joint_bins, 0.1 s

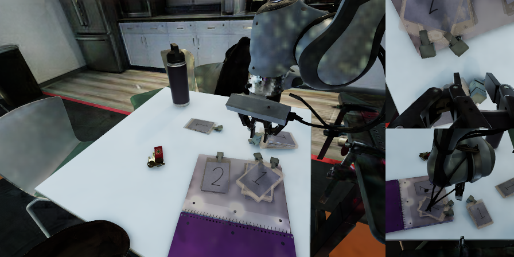R joints 25 27 -13 -144 1 168 113, 427 70 85, -3 -8 -100, 98 -20 -2, 36. Camera 403 541 467, 37 -70 -61, -91 -42 -7

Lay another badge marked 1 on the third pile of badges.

133 132 128 125 129 135 130 104
